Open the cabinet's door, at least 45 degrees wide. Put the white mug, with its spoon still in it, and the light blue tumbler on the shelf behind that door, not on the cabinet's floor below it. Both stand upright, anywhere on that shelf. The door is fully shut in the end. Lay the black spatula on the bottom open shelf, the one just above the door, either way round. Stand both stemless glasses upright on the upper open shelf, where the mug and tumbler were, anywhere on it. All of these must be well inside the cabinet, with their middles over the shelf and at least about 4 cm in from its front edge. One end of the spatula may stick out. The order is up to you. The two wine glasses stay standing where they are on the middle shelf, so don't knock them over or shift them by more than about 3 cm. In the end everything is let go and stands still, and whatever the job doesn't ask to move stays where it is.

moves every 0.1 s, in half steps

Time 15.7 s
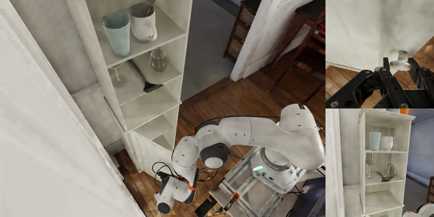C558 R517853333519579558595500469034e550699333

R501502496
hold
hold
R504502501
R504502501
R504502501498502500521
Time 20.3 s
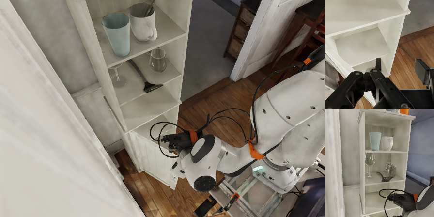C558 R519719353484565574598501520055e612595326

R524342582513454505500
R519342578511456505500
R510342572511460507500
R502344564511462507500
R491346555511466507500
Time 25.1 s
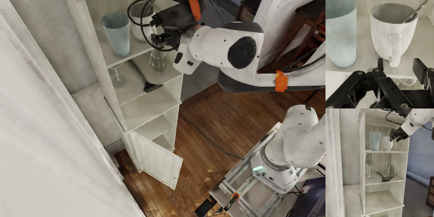C558 R496613399447543574581500558050e644594324

R487526528500498500500
R478534542
R466534552
R458530550
R454524547
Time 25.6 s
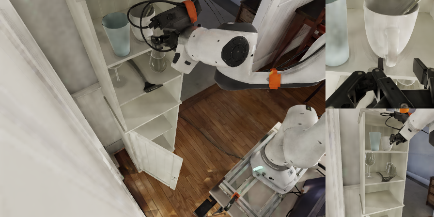C558 R495619405448545573582499558050e641593326

R456514541503496505500
R457506537503498505500
R462498530505498505500
R468494523503498505500
R472492516503498505500
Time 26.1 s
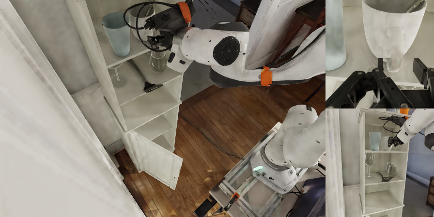C558 R492622408449545573581499558050e637593328

R476490515503498507500
R476492513503498507460
R478492514503498505460
R481496512503498505460
R484498509502498502463
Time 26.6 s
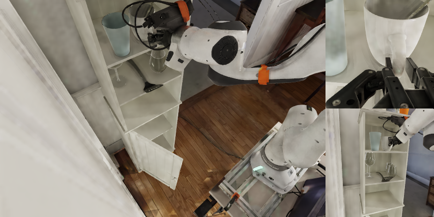C558 R490621410447543573581500559023e636593328

R491498504502498502472
R496498501500500500482
R500498498500500500484
R503498497500500500484
R503498497500500500484
R503498497
R503498497
R503498497
R503498497
R506488493
R508478492
R509470488
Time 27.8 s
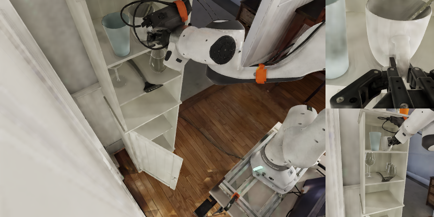C558 R489621410446543573581500559016e634592329

R511462486
R511464488
R512470491
R512478492
R512482494
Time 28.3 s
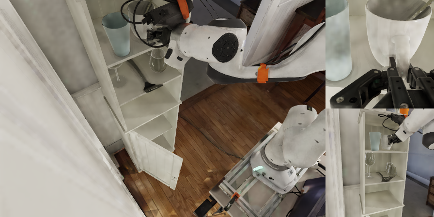C558 R489618409445542573580502559016e635593328

R512484494
R512484494
R510484494
R507488495
R504494499
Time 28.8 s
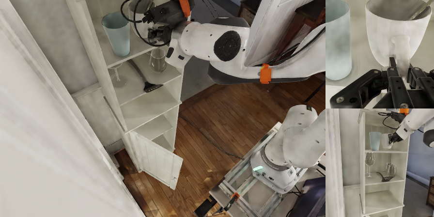C558 R490616408446542573581500559016e637593328

hold
R499504504
R499506504
R499506504
R512504484
R527502465
R544502440500502500490
R563498424
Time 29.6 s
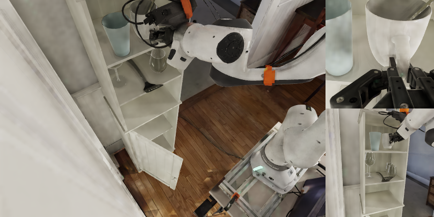C558 R492616405447543573581499559016e639593327

R576496413500504502490
R563498432
R567502433
R567508433500506502490
R572510426500506502490
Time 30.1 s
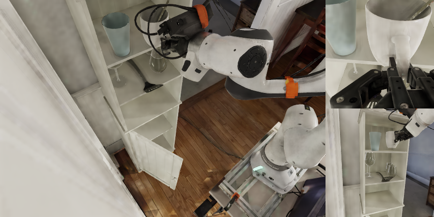C558 R502615392448543574581499558016e651596322

R559508438
R561520440
R566532445499506504490
R573546443499508504490
R558538454499506504490
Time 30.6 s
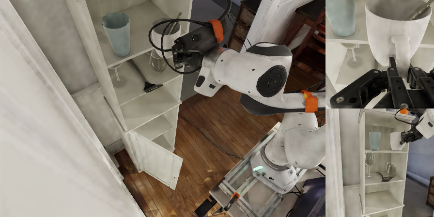C558 R511619382450544574582499557016e661600319

R555550465499506504490
R552564477499506504490
R553582483500508502490e543530467
R542566487500506502490e533524471
R536568496501506504490
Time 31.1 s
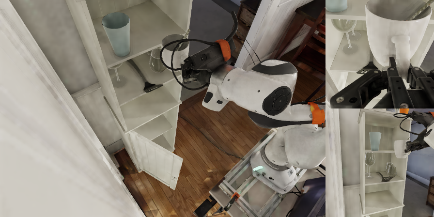C558 R519631378452547574583498555016e668604317

R532570505501506504490
R530580513501506506490
R522562513503504507490
R521564515505502507490
R521566517505502507490
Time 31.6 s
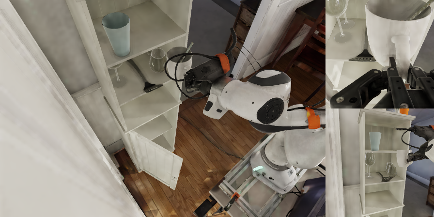C558 R523646379455549574585499553016e669605315

R523576518505502507490
R519560515505502505490
R519564515503502505490
R519566515503502505490
R519576517503502507490
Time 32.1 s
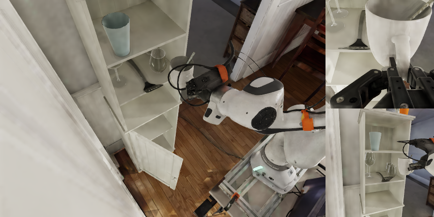C558 R526659381456550574586499552016e668605313

R515562514503502507490
R511568513503500505490
R509574512
R508586512
R506572510e463484490
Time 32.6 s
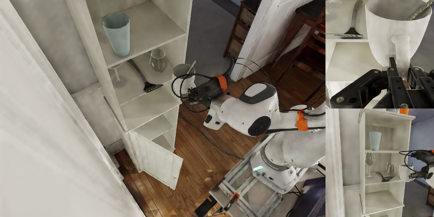C558 R529673383456549575586499551016e665604311

R506578510e456480494
R503580507499498504490
R502592509
R503576507497496503490
R503582507
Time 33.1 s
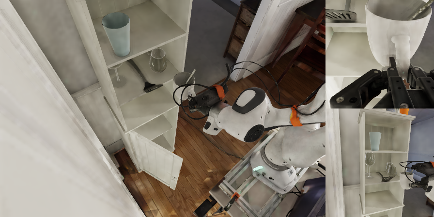C558 R531687385455549575585499552016e657600312

R499584504498494502490
R499596504498494502490
R500580502496494501490
R500586500496494501490
R498588502497494503490
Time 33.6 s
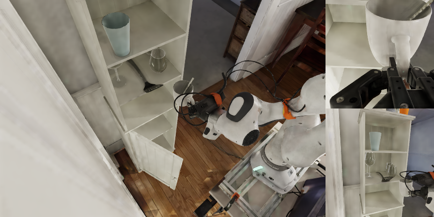C558 R531701385453550573583499555016e646595317

R497596503499494504490
R495578503
R494584501498494502490
R488586497497490503490
R484594496499488504490
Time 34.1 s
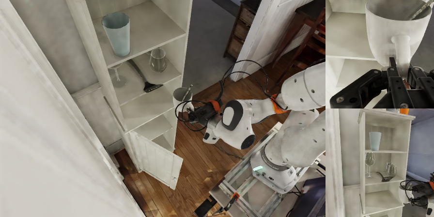C558 R532715386450549571581498558016e633593325

R485580494497490503490
R481586492497490503490
R480592489497490505490
R480600487497488505490
R483586486495490503490
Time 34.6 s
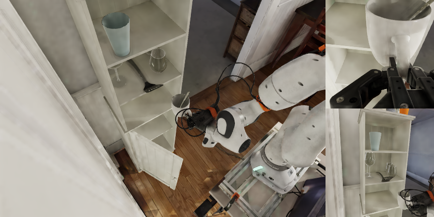C558 R531730387446548569578498562016e616593334

R483592486495488503490
R483594486495488505490
R485602486495486505490
R489588485493490505490
R491594486493490503490
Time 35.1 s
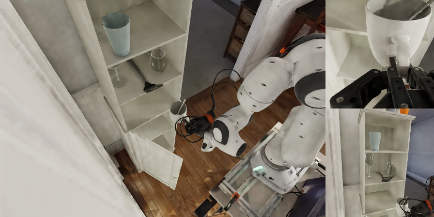C558 R529744386442548566574497567016e598599343

R491598488493490505490
R490604490495488505490
R496588491493492505490
R498596491493492503490
R498600491493490503490
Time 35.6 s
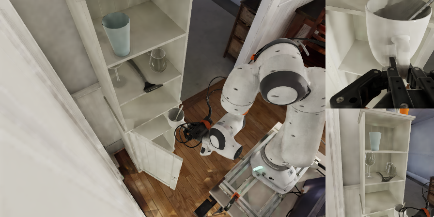C558 R527758385438547563570497572016e583610352

R496606491493488505490
R500588492491492504490
R498594491491492504490
R492596490491492504490
R488602491493490505490e424596507
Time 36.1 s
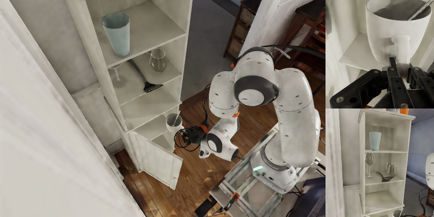C558 R526773386435547559566496575016e571623358

R492584490493492505490e435578489
R484588490493492505490
R474588490493490505490
R466594494492490506490e438592475
R478578499492492506490e448576467
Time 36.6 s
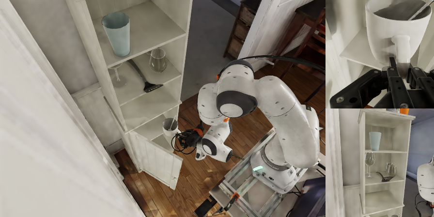C558 R521787387432546557562496578016e560637357

R473580502493494505490
R465582500493492505490
R458586505491494504490e457584463
R470572505491496504490e463570457
R465574508489496502490
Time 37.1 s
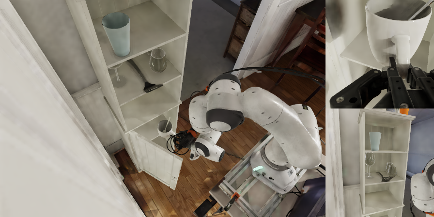C558 R513798390429543555559497580016e553650351

R459576509489496502490
R451580515492498500490e474578463
R466568515492500500490e477566458
R465572519492500500490
R461576516492502500490
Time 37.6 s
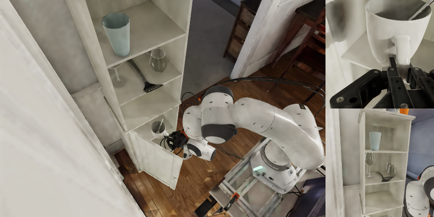C558 R502807393426542553557497582016e549661346

R456582521492502500490e485584466
R471570520492504500490e486574462
R468572523492504500490
R463576520492502500490
R455584525492502500490e499594477
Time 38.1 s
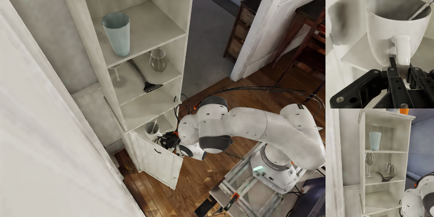C558 R491816397425541552556497583016e547672341

R471572526492504500490e500582475
R468572532492504500490
R462570532492502498490
R452574538492502498490
R467562537492504498490e512576501
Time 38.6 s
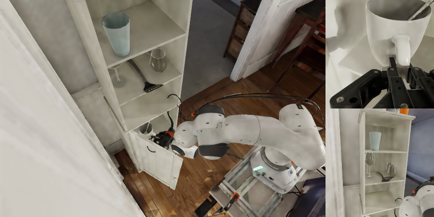C558 R480824402424541551555498583016e548684340

R470558542492506498490e515576507
R474556543492506498490
R475554539492504498490
R480550534492504498490
R495554530492506498490
